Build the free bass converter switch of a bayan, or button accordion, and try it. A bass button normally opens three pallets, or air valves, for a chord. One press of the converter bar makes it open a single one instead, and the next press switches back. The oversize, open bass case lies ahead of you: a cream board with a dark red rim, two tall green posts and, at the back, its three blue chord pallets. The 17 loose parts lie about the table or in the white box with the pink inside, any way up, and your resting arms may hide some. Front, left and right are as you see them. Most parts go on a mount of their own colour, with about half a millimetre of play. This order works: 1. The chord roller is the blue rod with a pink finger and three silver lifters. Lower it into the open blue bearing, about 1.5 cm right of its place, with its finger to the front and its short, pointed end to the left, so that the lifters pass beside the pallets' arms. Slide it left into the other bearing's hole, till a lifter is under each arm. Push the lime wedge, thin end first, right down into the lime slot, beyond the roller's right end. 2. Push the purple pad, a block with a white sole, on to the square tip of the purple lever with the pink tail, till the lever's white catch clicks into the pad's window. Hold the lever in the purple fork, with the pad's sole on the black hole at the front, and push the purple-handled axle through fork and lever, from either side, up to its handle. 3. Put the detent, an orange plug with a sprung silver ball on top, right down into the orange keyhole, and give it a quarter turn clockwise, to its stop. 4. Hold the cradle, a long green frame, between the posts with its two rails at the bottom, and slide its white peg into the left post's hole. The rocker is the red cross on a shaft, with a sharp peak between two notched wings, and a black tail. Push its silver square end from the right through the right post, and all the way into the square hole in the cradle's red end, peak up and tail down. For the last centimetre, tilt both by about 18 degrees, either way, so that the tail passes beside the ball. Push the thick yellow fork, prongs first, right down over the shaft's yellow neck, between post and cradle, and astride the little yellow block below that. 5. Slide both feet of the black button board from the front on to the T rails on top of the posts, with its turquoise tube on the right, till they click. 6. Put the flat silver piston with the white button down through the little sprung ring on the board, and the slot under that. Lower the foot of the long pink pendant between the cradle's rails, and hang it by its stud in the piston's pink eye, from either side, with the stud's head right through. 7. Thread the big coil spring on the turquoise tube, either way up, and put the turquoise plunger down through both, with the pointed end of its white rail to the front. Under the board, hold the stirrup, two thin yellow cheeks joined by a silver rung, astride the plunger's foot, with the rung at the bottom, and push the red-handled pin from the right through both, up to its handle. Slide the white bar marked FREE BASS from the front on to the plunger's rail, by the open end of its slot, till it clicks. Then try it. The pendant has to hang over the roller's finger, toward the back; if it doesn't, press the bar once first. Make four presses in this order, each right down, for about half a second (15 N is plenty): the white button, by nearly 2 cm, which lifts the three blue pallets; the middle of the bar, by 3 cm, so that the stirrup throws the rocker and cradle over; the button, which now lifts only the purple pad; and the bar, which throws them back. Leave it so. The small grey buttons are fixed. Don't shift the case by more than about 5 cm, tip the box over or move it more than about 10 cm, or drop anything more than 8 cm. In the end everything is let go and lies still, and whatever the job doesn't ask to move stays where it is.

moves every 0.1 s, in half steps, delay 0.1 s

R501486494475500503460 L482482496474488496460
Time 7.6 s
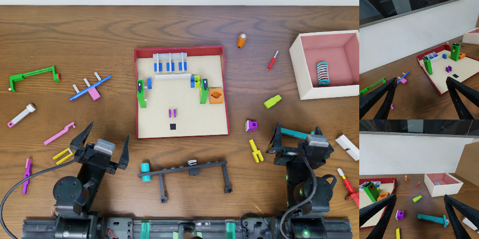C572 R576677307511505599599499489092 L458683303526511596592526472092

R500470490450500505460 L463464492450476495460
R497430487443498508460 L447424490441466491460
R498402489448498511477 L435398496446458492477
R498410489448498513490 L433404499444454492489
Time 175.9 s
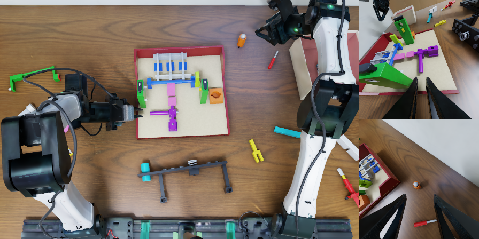C572 R566697393437566541563513577053 L469709324588545517504527404016

R494534490536458524500
R493534496534466522500
R466538505523474517500
R440544513513482515500
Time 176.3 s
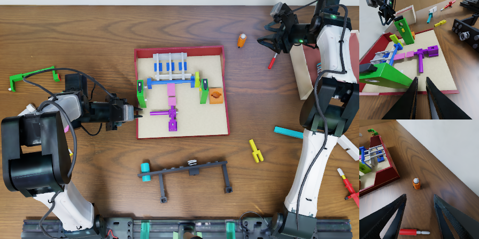C572 R566703394424553537545503589053 L469709324588545517504527404016

R445532508506488511500
R453518498498492510500
R468514489493494511500
R482514490492498508500
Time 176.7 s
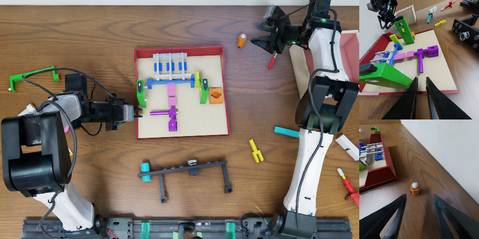C572 R562706396421549537540497591053 L469709324588545517504527404016

R484516490492498508500
R484516490492498508500
R488516491492498507500
R490514492493500505500
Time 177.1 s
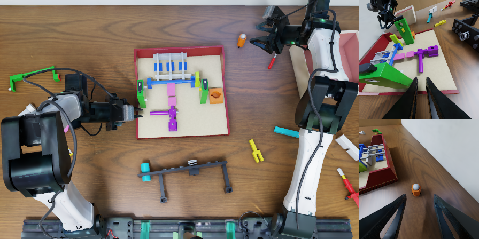C572 R561706396420548536540498592053 L469709324588545517504527404016

R491510494
R493504496
R496494501
R500492502
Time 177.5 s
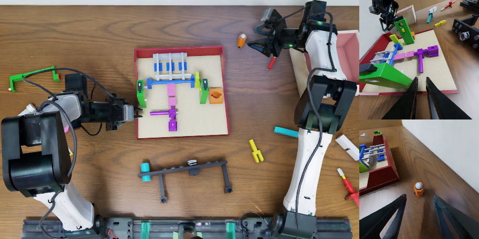C572 R560709395419548534540502592053 L469709324588545517504527404016

R502492502
R502492502
R502494502
R502494502
R502494502
R502494500
R502494500
R491506504502500500500
R480514508
R474520505500498502500
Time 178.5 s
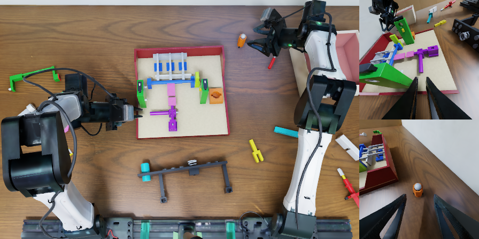C572 R559709396419547535540500592053 L469709324588545517504527404016

R471520502
R477522503
R482526500493500503500
R488526499494502501500
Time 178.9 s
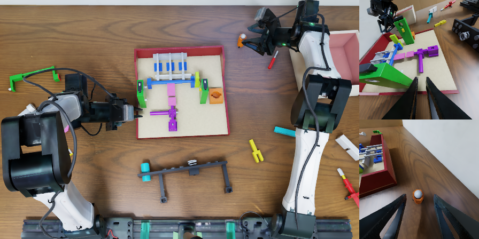C572 R555710397418546535539498592053 L469709324588545517504527404016

R487530501494502501500
R488534499492502500500
R485532501494500501500
R487534501494500501500
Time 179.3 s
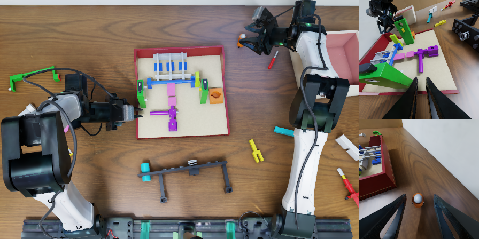C572 R553710398418545535539498592053 L469709324588545517504527404016

R494534501494502501500
R498530500494502499500
R500528498494502499500
R501528496492502498500
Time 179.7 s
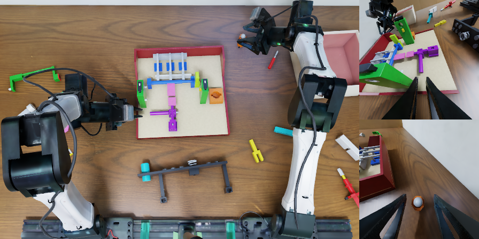C572 R552711398418545535539498592053 L469709324588545517504527404016

R499528496492502498500
R501528496494500499500
R501522496
R500514498
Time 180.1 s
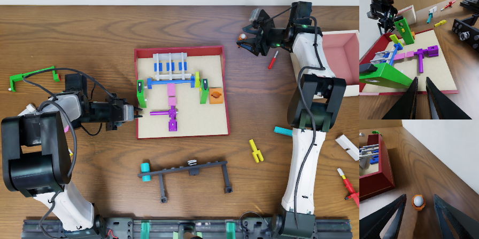C572 R552714398418546535539501592053 L469709324588545517504527404016

hold
R501490504
R499490504
R499490504
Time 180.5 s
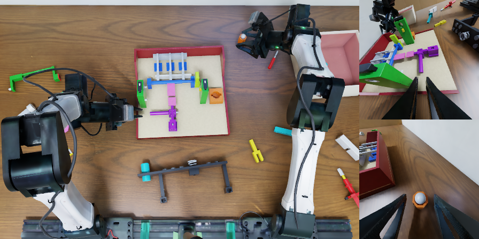C572 R552716397418546534540503592053 L469709324588545517504527404016

R501490504
R501490504
R501490504
R500496502
hold
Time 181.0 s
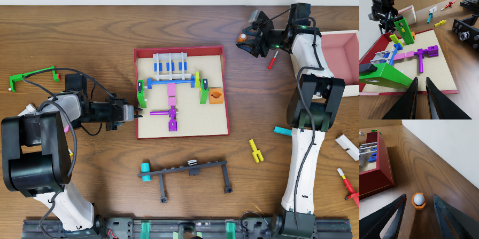C572 R552715398418546534539501592053 L469709324588545517504527404016

hold
hold
R500500498500500500460
R500500500500500500460
R500500498500500500469
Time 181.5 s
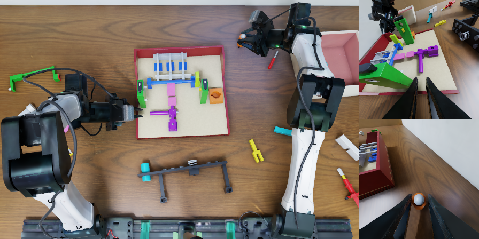C572 R552715398418546534539501592027 L469709324588545517504527404016

R500500500500500500479
R500500498500500500479
R500500498500500500479
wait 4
R500478498
R500456498
R498428489498502500490
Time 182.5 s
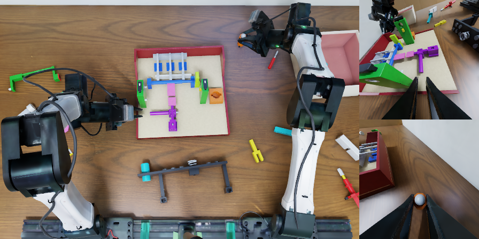C572 R552715398418546534539502592023 L469709324588545517504527404016

R499400487
R498382465507506497490
R495376441507506495490
R492394426505508497490
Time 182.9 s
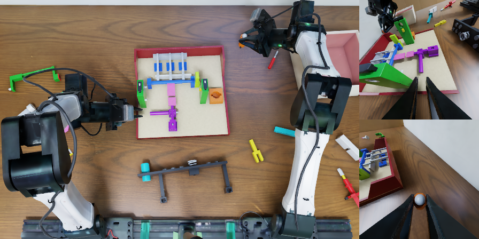C572 R551707392419548533540504592023 L469709324588545517504527404016

R492418425503508497490
R491442422498508498490
R487460421497510497490
R483466420498510498490
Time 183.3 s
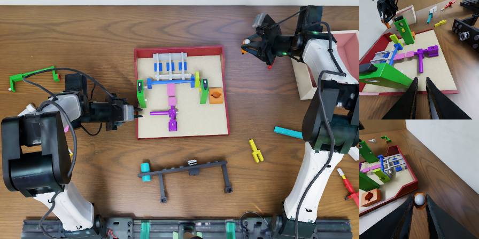C572 R550696379421549536542501591023 L469709324588545517504527404016

R479468420497510497490
R485472446497510497490
R480480451498512498490
R475492445498514498490
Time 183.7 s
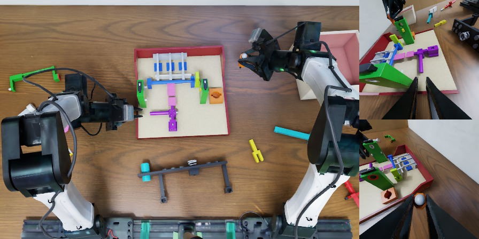C572 R546694367423551538544500590023 L469709324588545517504527404016

R469498436494516499490
R462498442496520499490
R458500450496524499490
R456504458493526503490
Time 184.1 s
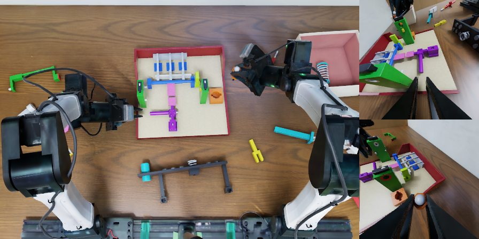C572 R540696356426551543548497587023 L469709324588545517504527404016

R460504469492528507490
R470500479494530509490
R475496482494530509490
R481492484496528509490
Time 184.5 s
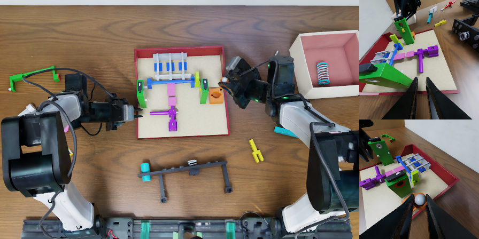C572 R532698349429549550556497583023 L469709324588545517504527404016

R485490486495524511490
R490490492496522509490
R498496498496516507490
R503498503497514505490
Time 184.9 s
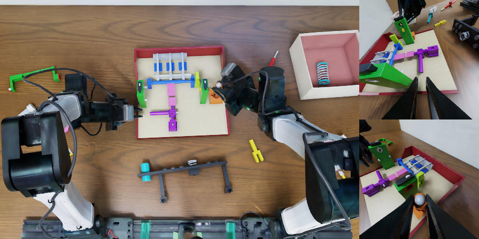C572 R528699346431547555562499578023 L469709324588545517504527404016

R505502505499510504490
R503506505499508504490
R503510505498506502490
R503518503496506501490
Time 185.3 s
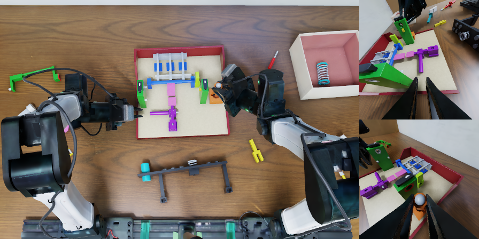C572 R528699346432545558564499577023 L469709324588545517504527404016

R503516503496506501490
R502516500494506501490
R502512502494506501490
R502510502494506501490
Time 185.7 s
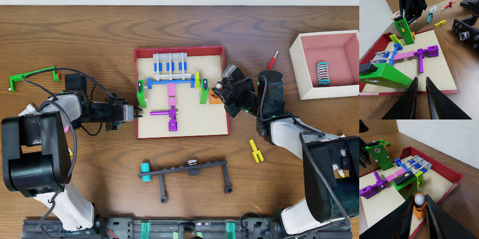C572 R528700346432545558565499576023 L469709324588545517504527404016

R503510505495504503490
R503508503495504503490
R503508503496504501490
R503502503
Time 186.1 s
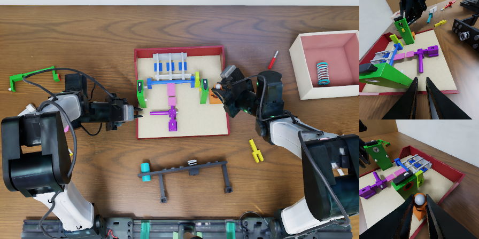C572 R528701346433546558565500576023 L469709324588545517504527404016

hold
hold
hold
hold
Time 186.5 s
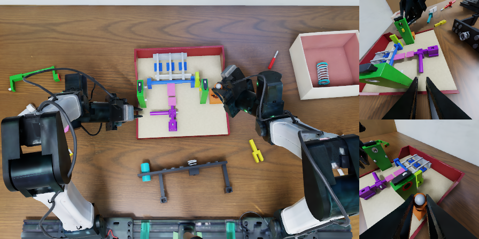C572 R528701346433546559566501575023 L469709324588545517504527404016

R503506503502502502490
R507508504503504505490
R506510501503504507490
R505514497
R505512497
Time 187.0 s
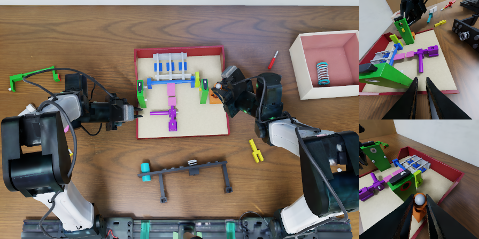C572 R528702347433544560567501574023 L469709324588545517504527404016

R504508499
R504502499
R504500499
R504498499
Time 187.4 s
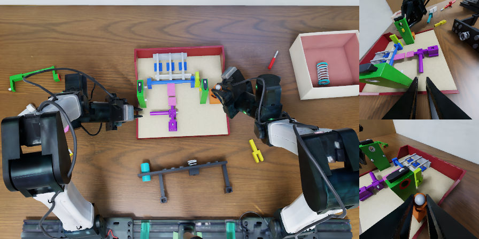C572 R528704347433544560567502574023 L469709324588545517504527404016

R504498499
hold
hold
hold
hold
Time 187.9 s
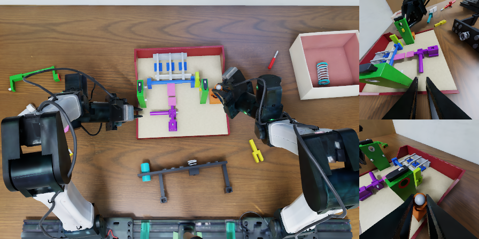C572 R529704347433544560568502574023 L469709324588545517504527404016

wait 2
R495498497502496500490
R489496495
R489496495
R491496496
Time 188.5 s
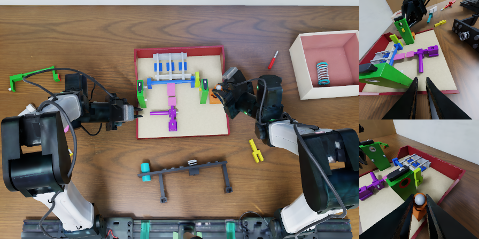C572 R529704346433543560567502574023 L469709324588545517504527404016

R491496496
R491496496
R490496498
R492494498
R494494499
R494494499
R494494499
R496494499
R498494502
R498496502
R498496502
R500496502
R500496502
R500496502
R500496502
R500496502
R500496502
R500496502
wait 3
R505496503
R507496504
R507496504
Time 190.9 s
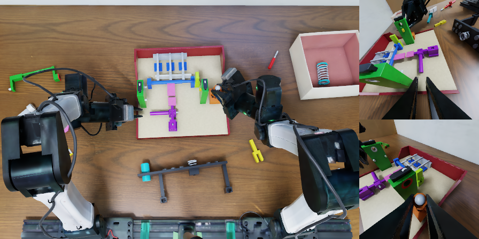C572 R528704346432543560567502574023 L469709324588545517504527404016

R505498503
R505498503
R505498503
R505496505
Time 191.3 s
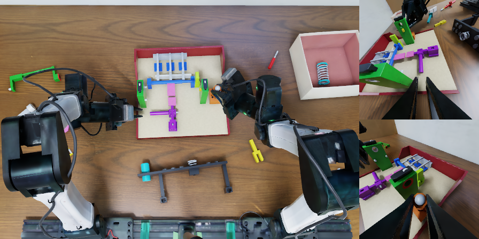C572 R528704346432543559566502575023 L469709324588545517504527404016

R505496507
R505496507
R503496505
R502498502
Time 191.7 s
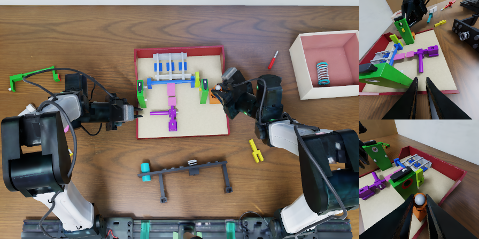C572 R528703346432543559566502575023 L469709324588545517504527404016

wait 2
R498502502502500500507
R494504499
R494508499
R495514497
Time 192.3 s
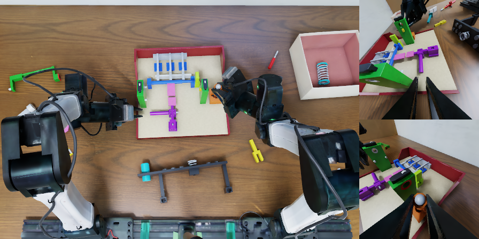C572 R528702347432542560566501575023 L469709324588545517504527404016

R495520495
R495526493
R495530493494498499500
R496538491492498498500
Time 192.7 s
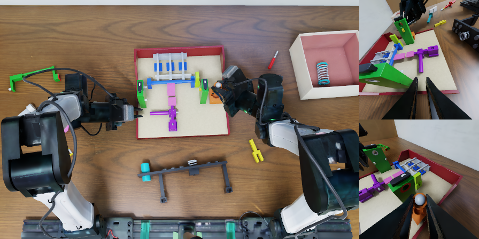C572 R528701348432540561566499575023 L469709324588545517504527404016

R496538491492498498500
R496534491492500498500
R496530491492500498500
R496530491492500498500
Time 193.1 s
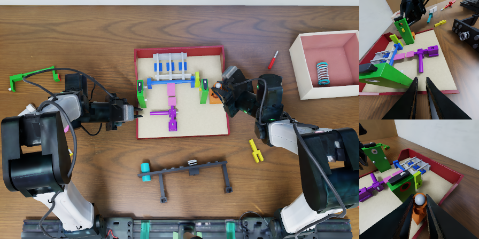C572 R528702348432540561566499575023 L469709324588545517504527404016

R496530491492500498500
R498526491494500499500
R500518492
R500516492
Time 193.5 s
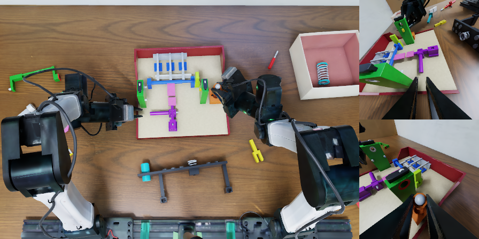C572 R528704348432541560566500575023 L469709324588545517504527404016

R500516492
R500516492
R500514492
R500514492
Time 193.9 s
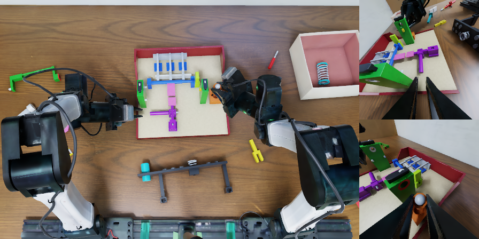C572 R528704348432541561566499575023 L469709324588545517504527404016

R500514492
R500514492
R500514492
R500514492
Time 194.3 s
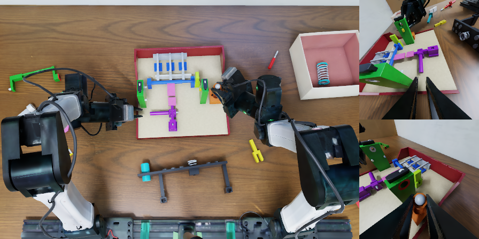C572 R528704348432541561566499575023 L469709324588545517504527404016

R500512492
R500512492
R499510494
R499510494
R501510494
R499510494
R499510494
R499510494
R499510494
R499510494
R501510494
R499508494
R499502494
R501496494
R499490496
R501482496
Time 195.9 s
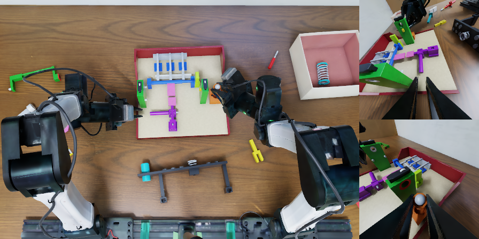C572 R528704347432541560566500575023 L469709324588545517504527404016

R500482500
R501482504
R501484506
R501484506
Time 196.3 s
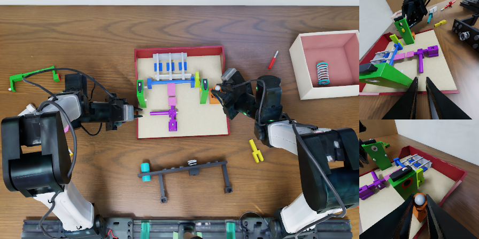C572 R528704346432543560566501575023 L469709324588545517504527404016

R501484506
R501484506
R501484506
R499482506
R499482506
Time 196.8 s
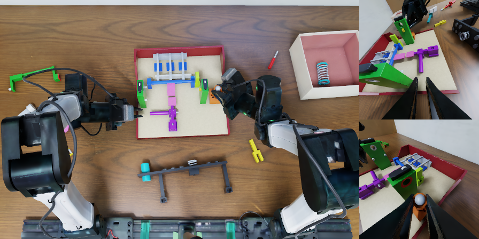C572 R528704346433544560567501575023 L469709324588545517504527404016

R498482508
R498482508
R498482508
R499484506
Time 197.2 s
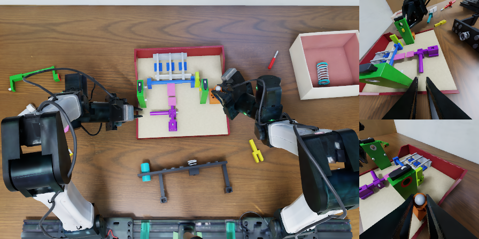C572 R528704346433544559567501574023 L469709324588545517504527404016

R497486505
R497486505
R499486506
R497486505
R497486505
R499488506
R499488506
R501490506
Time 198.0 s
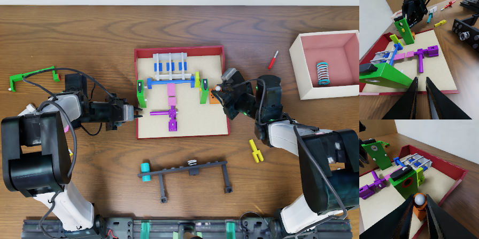C572 R528704346432544559566502575023 L469709324588545517504527404016

R501492506
R501494504
R502498502
hold
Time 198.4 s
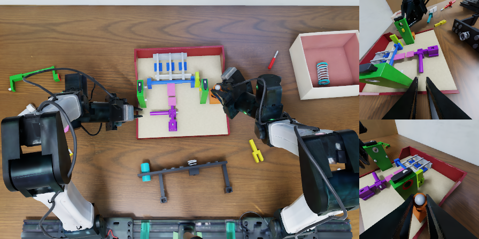C572 R528703346432543559566501575023 L469709324588545517504527404016

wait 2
R505502503
R509508504500504500500
R508508502
R506512499
R507514497
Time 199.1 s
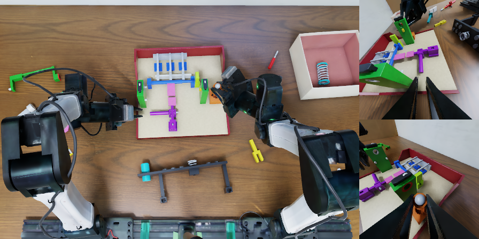C572 R527702347432541560566500575023 L469709324588545517504527404016

R507514497
R507516497
R507516497
R507514497
R507514497
R507514497
R505514497
R505514497
R503514495
R501512494
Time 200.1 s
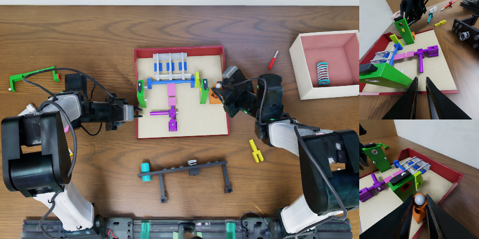C572 R528702347432541561567500574023 L469709324588545517504527404016

R501510494
R501506496
R500504498
hold
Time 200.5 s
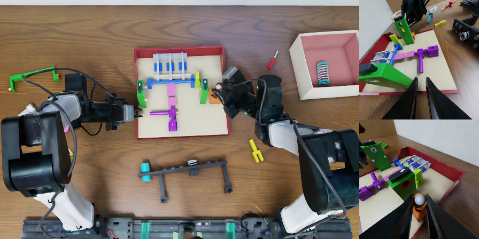C572 R528703347432542560567501574023 L469709324588545517504527404016

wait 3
R497502497
R493504494500498502500
R493504494
R493502496
R493500496
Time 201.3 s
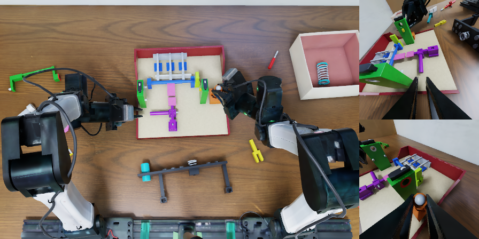C572 R528704346433542560567501574023 L469709324588545517504527404016

R492498498
R492498498
R492498498
R492498498
R494498499
R496498499
R496498499
R496498499
R496498499
R496498499
R496498499
R496498499
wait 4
R503500503
R505502505
R505506505
R505508505
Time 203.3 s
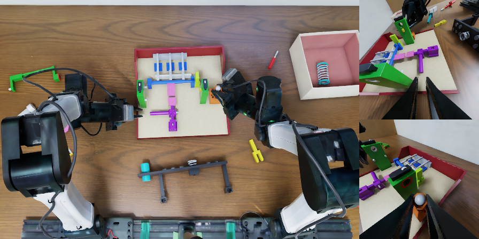C572 R528704346432542560567502574023 L469709324588545517504527404016

R503512503
R506516501
R506516501
R506516499
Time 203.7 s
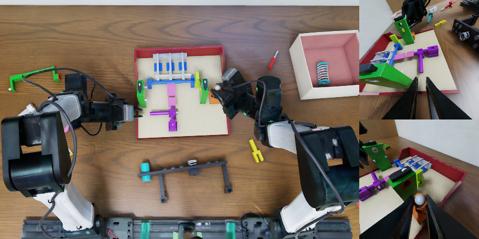C572 R527704347431540560566501575023 L469709324588545517504527404016

R508516500
R508514500
R508514500
R508516500
R506514499
R506514499
R506514499
